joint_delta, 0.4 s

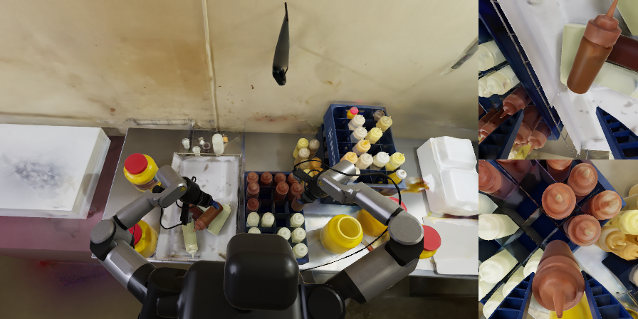R joints 78 -138 -80 -101 72 -59 77, 408 -260 277, 13 16 -98, 76 -65 0, 54. L joints -47 64 -37 -106 -91 -78 66, 364 152 235, 1 -39 -92, 34 87 -37, 86. Camera 4 28 1359, 47 0 -88, 4 -100 2

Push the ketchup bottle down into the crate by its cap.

R500499500500500501500460 L492517439530492530710501
